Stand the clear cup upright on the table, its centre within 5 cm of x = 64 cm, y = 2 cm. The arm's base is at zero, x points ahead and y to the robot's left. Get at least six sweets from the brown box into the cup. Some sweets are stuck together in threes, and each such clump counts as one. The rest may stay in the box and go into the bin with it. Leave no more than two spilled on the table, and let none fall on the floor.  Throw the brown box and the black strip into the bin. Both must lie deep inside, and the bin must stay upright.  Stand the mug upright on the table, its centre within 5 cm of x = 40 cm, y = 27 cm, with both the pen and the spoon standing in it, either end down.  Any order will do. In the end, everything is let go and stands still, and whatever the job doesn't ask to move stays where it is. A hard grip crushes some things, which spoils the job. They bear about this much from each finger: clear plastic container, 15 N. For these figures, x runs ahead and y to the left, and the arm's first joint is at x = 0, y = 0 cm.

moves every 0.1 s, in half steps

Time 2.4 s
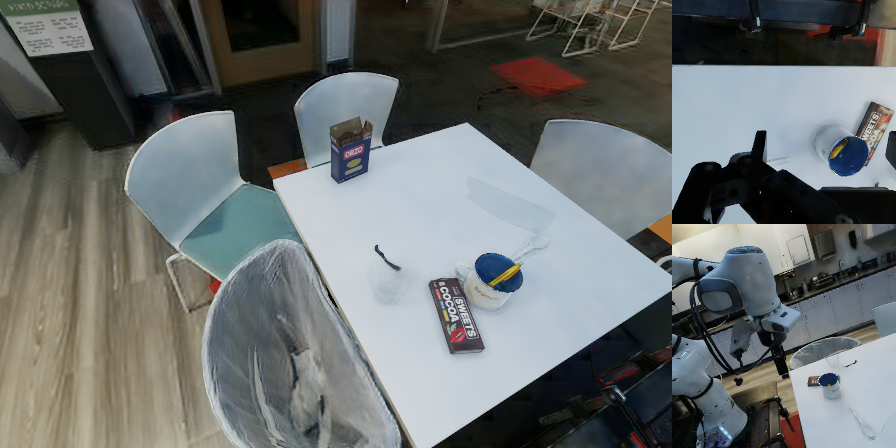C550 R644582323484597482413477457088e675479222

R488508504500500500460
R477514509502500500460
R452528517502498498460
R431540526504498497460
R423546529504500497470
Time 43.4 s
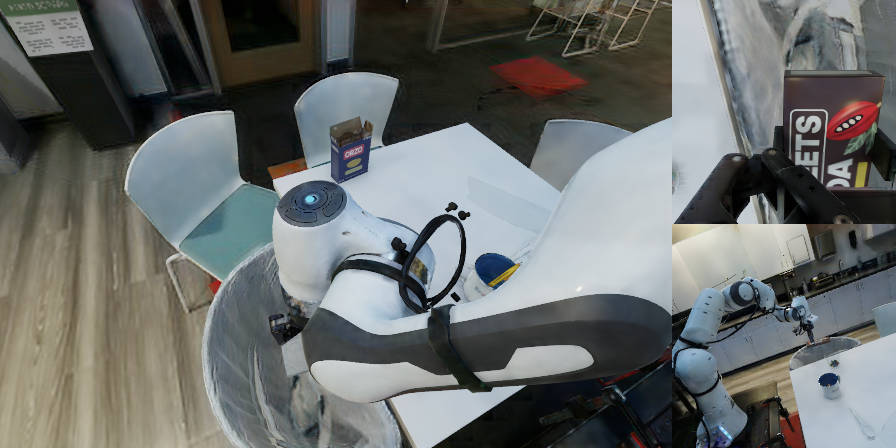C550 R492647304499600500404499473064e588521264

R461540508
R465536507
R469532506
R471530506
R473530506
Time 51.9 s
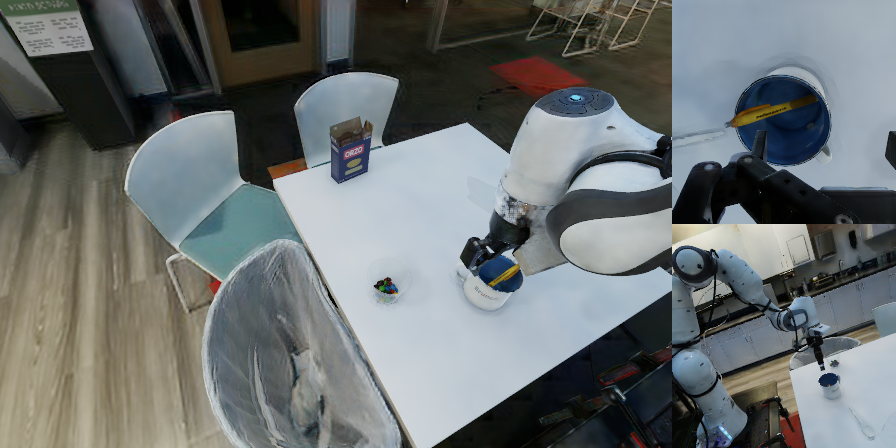C550 R578633334514599502405514473088e625487268

R495490521
R497492519
R498494512
R497498506
R496500503
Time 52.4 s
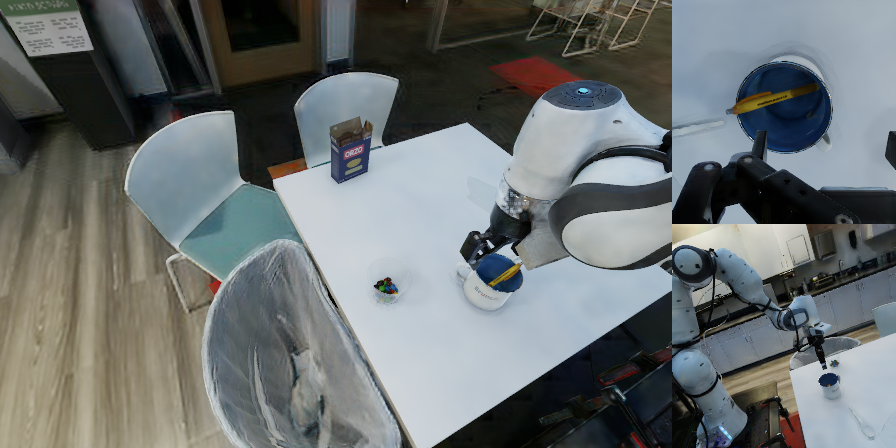C550 R578632336512599504405513472088e625487268

hold
hold
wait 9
R498512498500500498460
R498522498500500498460
R497544496500502498460
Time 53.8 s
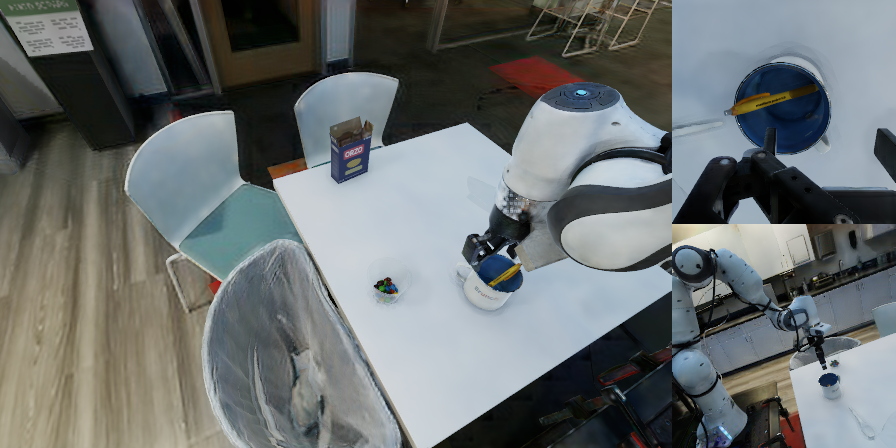C550 R578633336512599504405513472070e625487268

R495562497500502498460
R496556499500502498470
R494558501500504500481
R494554503500504500491
R494548503
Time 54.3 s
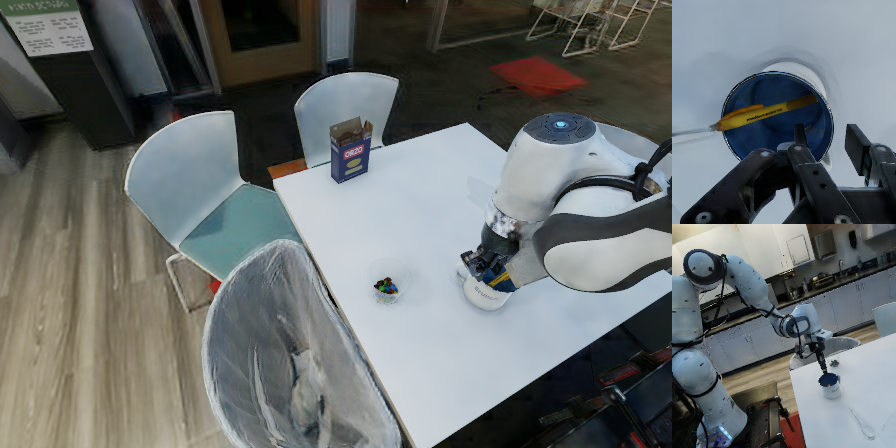C550 R578641335514599504406514470035e620491271

R494536503500506502500
R494532503498506502500
R494528503498506502500
R496526503499506504500
R497528505499506504500
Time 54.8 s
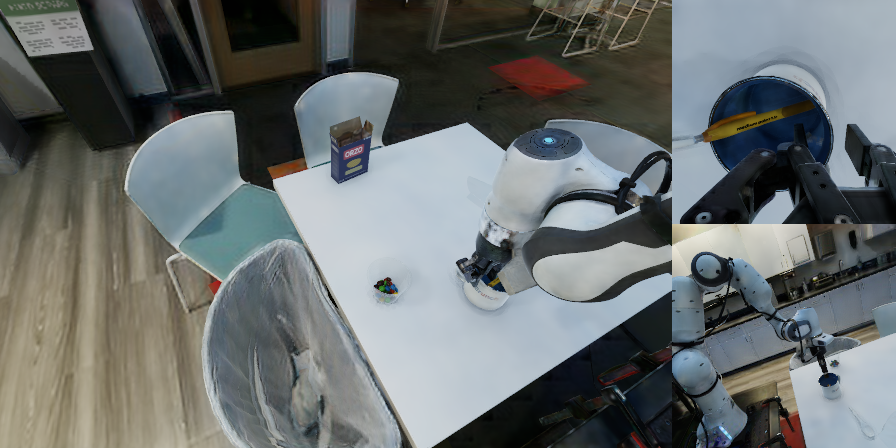C550 R577647335514599504406515470035e616494273

R498528502498506502500
R498528502498506502500
R496524503
R496518503
R499512504
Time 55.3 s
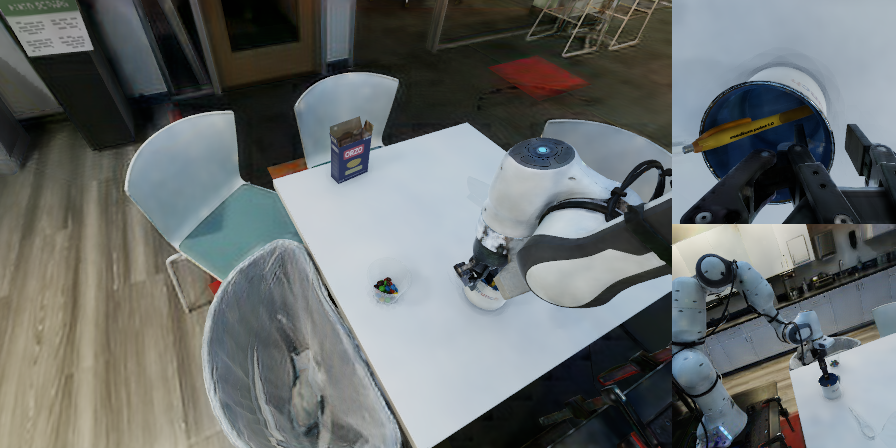C550 R578650335514599504406515470035e614496274

R499508504
R498506502
R498504502
hold
hold
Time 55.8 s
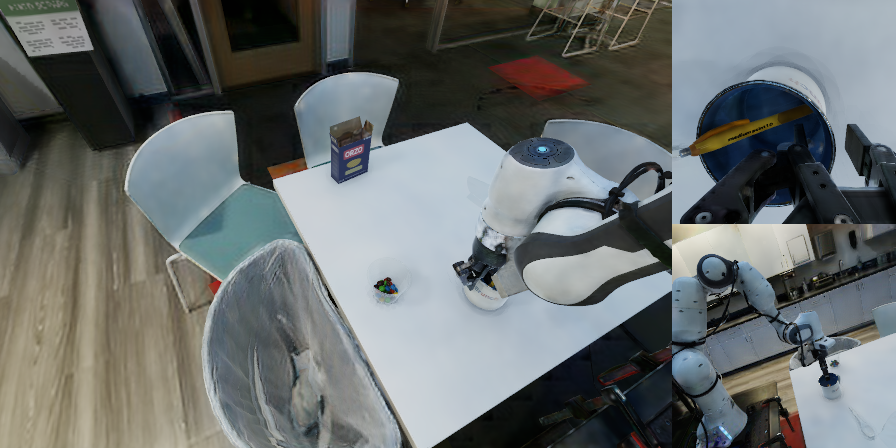C550 R577651335513599503405514473035e614497275

hold
hold
hold
R500500500500498500465
R500500500500498500465
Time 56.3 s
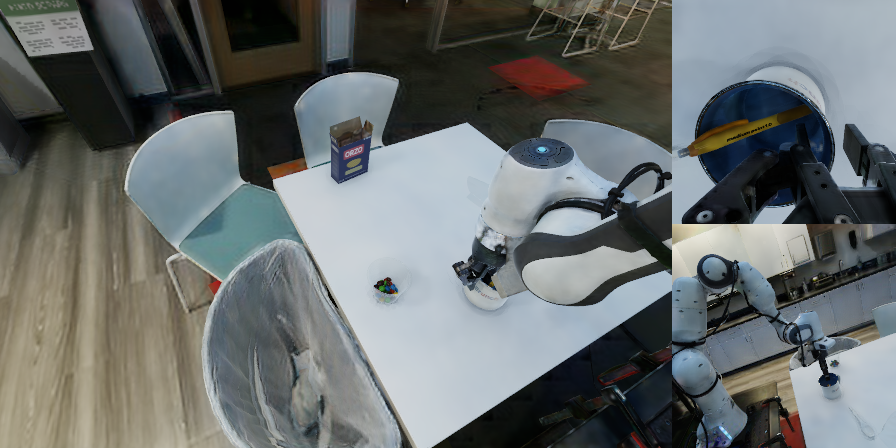C550 R577651335513599503405513473033e614497275

R500500500500500500468
R502500500500500500478
R502500500500500500488
R502500500500500500492
R502500500500500500492
R502500500500500500493
R502484498
R502468498
R495454493500516500493
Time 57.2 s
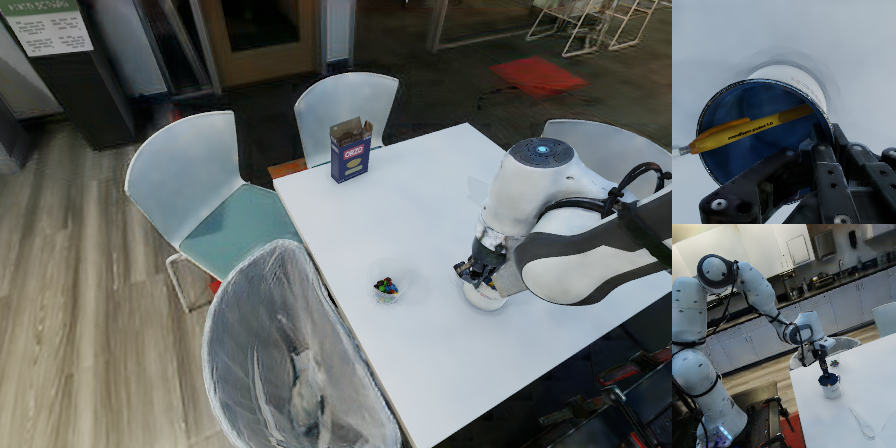C550 R577651335513599503405513472008e614497275

R488442486500532500493
R478438473500546498493
R466440462499554496493
R459448453499558496493
R455456450499560496493
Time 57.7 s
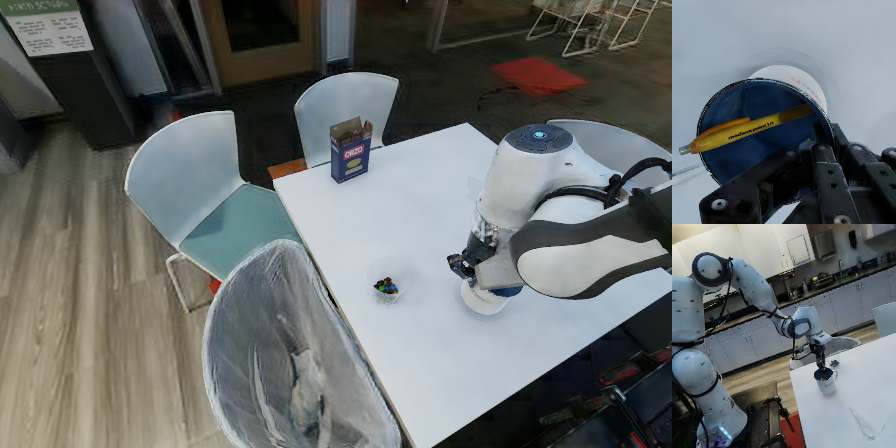C550 R571645332512599500401512498008e615494271

R457466450499562496493
R457470452499562496493
R459472453499562496493
R457474455499562496493
R457478455497562494493
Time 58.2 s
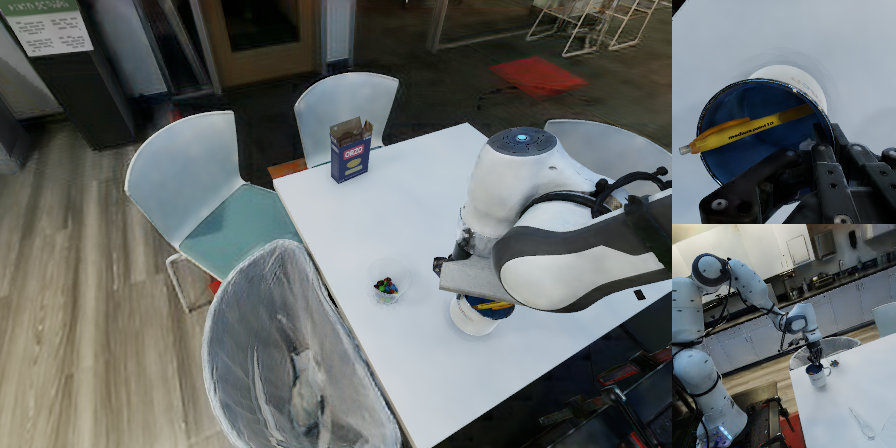C550 R563643324511599497405511529008e613494267

R457480455497562494493
R456486458497562494493
R456490458499562494493
R456496458499562494493
R456500458499562494493
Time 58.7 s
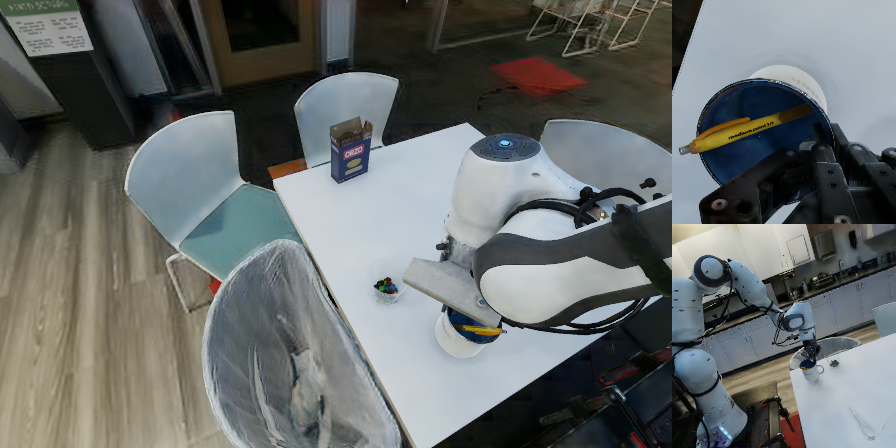C550 R555643316508599492421511561008e610495264

R460506461499560494493
R465510467499554492493
R472510476499546494493
R482512484499534494493
R491512491499524494493
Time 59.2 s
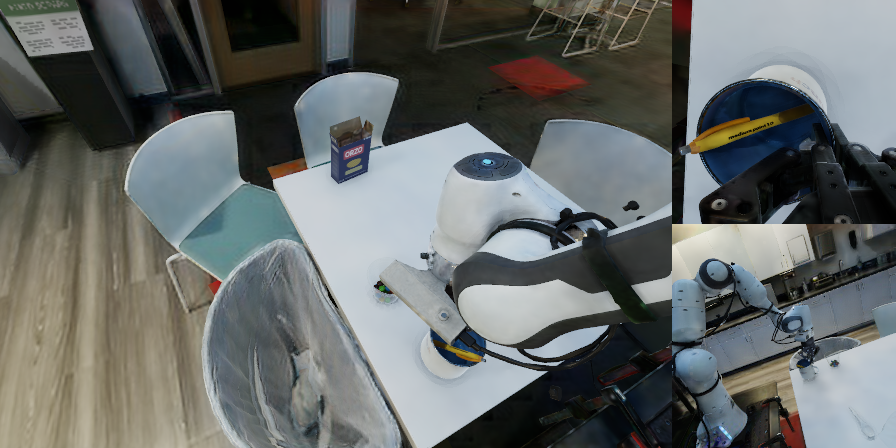C550 R549646310506599489442512580008e606497262

R494512497499518496493
R494510499499514496493
R492510499500514498493
R492506499502512498493
R492504499502510498493
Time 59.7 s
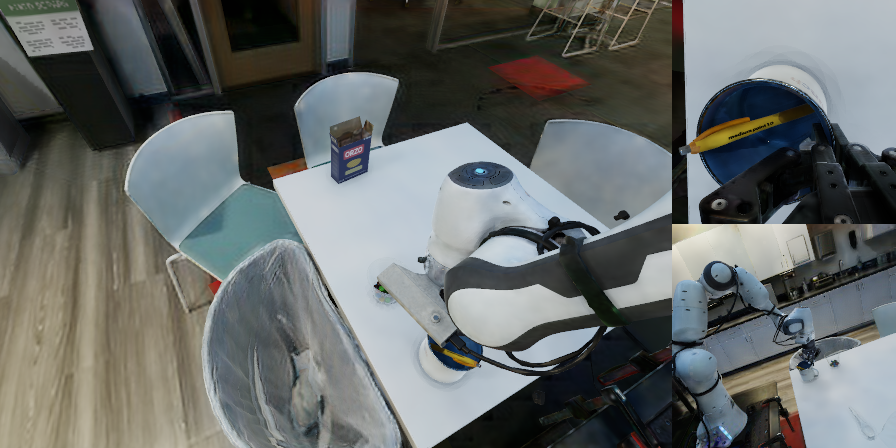C550 R549651310507599488447514584008e603500263

R492500497502510498493
R490498497502510498493
R492498497502508498493
R492498497502508498493
R492498497502508498493
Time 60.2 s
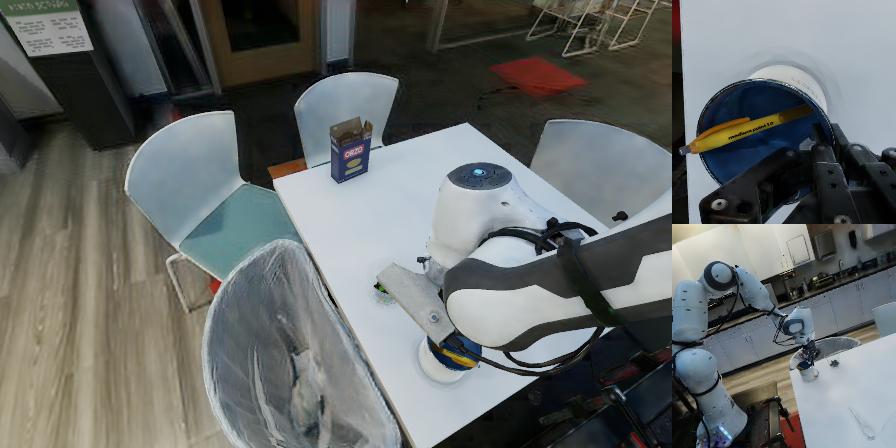C550 R549651310507599488448514584008e603500263

R492498497502506498493
R494498497
R495498497
hold
hold
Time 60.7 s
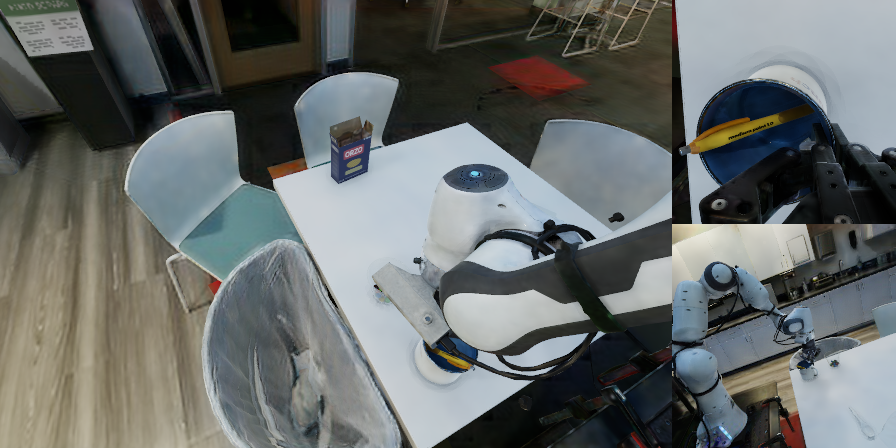C550 R547651310507599489451513586008e603501262

R506500501
R506500501
R506500501
R506500501
R506500501
R504500499
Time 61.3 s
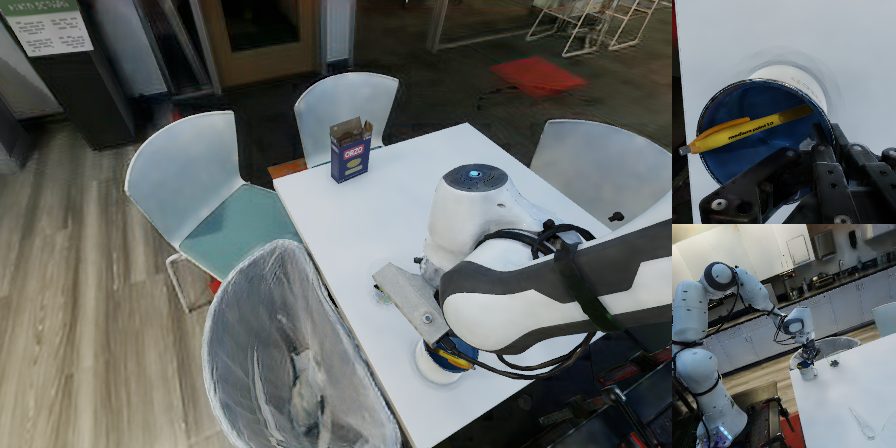C550 R547651310507599489451513586008e603501262

hold
hold
hold
R502498500498500500528
R502498500498500500528
R500498500498500500526
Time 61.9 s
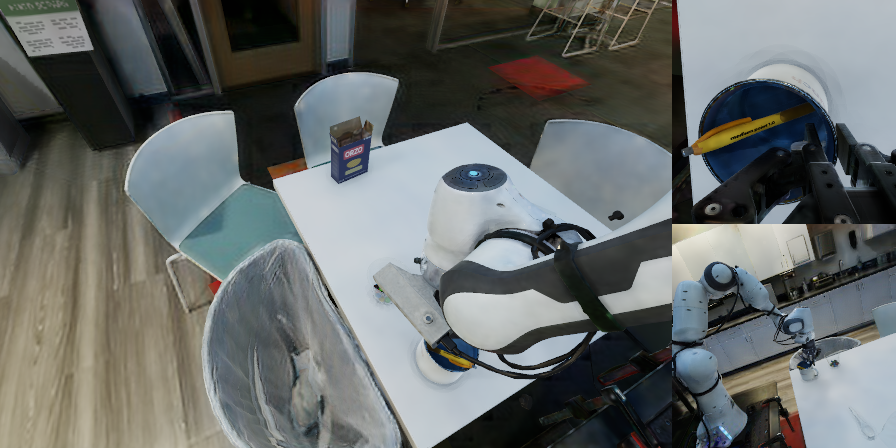C550 R548651310508599488451514586023e603501262

R498496500500500502517
R498484500500500502507
R498472500
R509440509
R520408513
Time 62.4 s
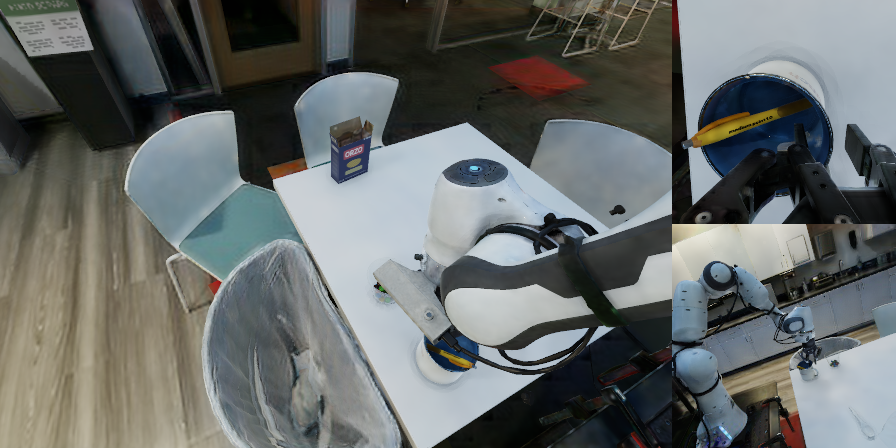C550 R548648311508599489450514586035e604499262

R544416526501502504500
R563434534503502504500
R584460537
R570480521
R568492525501498504500
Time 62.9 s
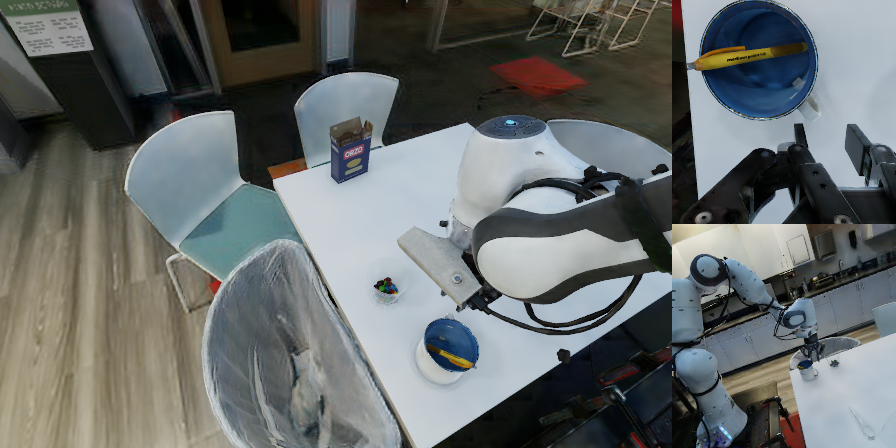C550 R557639319508599490452513587035e611494262

R569496531503498506500
R577498542505496507500
R559496532505496507500
R560496536505498509500
R562496538505498509500
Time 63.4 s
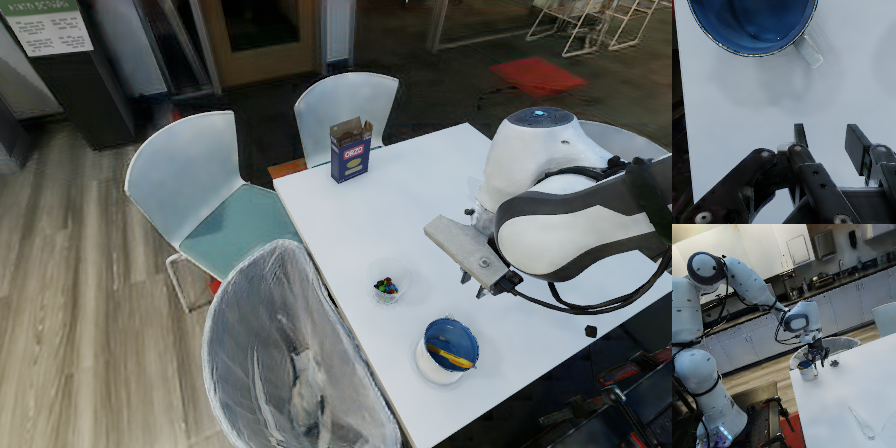C550 R568640326508599490452512587035e614492265

R571500545505496509500
R555498533505496507500
R558498536505498509500
R558500538505498509500
R567502545505498509500
